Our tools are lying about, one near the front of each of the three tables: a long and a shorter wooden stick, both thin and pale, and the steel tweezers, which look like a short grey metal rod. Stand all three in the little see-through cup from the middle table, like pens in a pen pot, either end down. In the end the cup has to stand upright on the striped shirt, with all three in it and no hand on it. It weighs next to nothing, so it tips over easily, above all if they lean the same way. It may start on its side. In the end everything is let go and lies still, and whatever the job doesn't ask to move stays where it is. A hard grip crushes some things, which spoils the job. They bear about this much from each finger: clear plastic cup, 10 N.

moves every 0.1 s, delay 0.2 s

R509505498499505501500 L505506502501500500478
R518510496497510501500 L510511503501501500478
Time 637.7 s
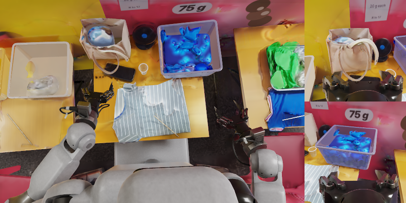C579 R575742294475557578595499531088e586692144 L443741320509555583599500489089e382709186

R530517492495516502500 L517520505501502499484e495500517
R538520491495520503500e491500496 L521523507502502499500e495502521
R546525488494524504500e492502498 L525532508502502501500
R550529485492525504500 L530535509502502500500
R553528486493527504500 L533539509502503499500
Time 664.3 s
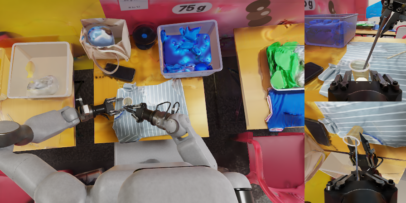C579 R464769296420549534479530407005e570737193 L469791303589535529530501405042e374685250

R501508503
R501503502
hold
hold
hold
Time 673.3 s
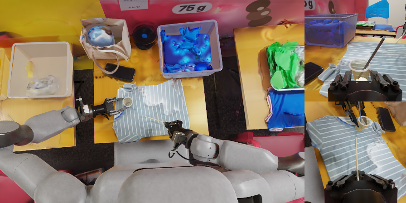C579 R510778278454579540519464591003e628691226 L469791303589535529530501405042e374685250

R480480519522473491497
R480480520523474490497
R481480520524475489497e495505514
R481480520525476488497e494506511
R482480520525478488497
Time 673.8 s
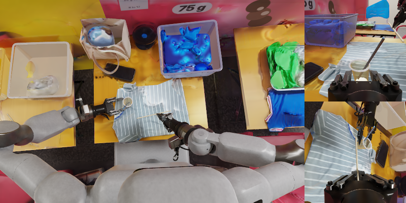C579 R501770288446570547468432566003e627690236 L469791303589535529530501405042e374685250

R482481518525478488497
R483483517525477487497
R483485517526477487497
R484486516526478488497e496503508
R485489514525478487497e496504506
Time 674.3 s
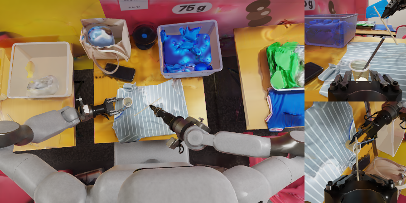C579 R493762298440558555435424509003e624691243 L469791303589535529530501405042e374685250

R485489516525479487497
R484488517526479487497
R479493521523481489497
R475498528519483490497
R477502529511490495497
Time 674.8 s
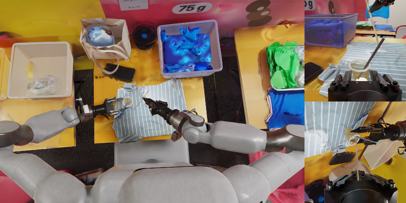C579 R485758306431548554428449453003e620692249 L469791303589535529530501405042e374685250

R481505527504497499497
R489503514e490512506
R495497506e496506500
R498497500
R498496500
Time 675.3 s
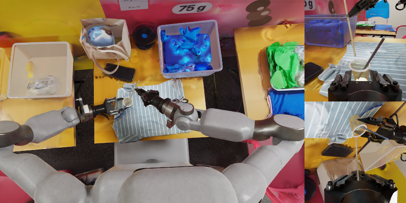C579 R477760315429546553430458442003e614696256 L469791303589535529530501405042e374685250

R498496500
R497496499
R498497500
R498497500
R498498500
R499498499
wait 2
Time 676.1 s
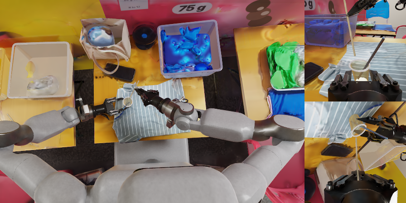C579 R477759315428546552431457442003e614697256 L469791303589535529530501405042e374685250

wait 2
R498513498
R495525496
R491535490
R490536489
R492530491
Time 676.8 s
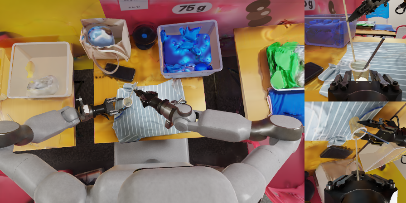C579 R475766314428545553431458441003e612700256 L469791303589535529530501405042e374685250

R495523493
R498512497e495509495
R499506497e498506495
R500502500
hold
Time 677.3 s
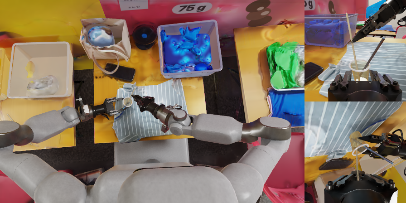C579 R472775311428546552431458442003e608705255 L469791303589535529530501405042e374685250

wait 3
R500501499500501500527
R500500500500501500527
R499500500500500501522
R500499500500500501507
hold
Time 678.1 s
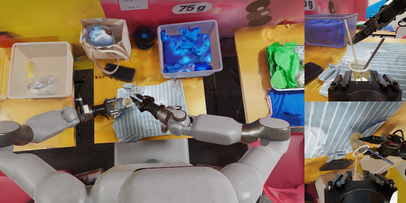C579 R472775311428545552431457442028e608706255 L469791303589535529530501405042e374685250

hold
hold
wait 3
R506496492
R512493484
R518490474
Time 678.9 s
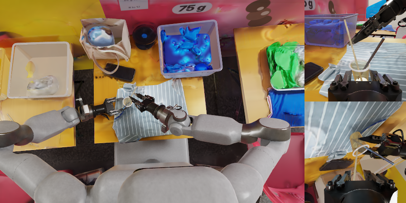C579 R473774310428545553431457442029e610704253 L469791303589535529530501405042e374685250

R521487467
R523486465
R522486465
R518488470
R515490475
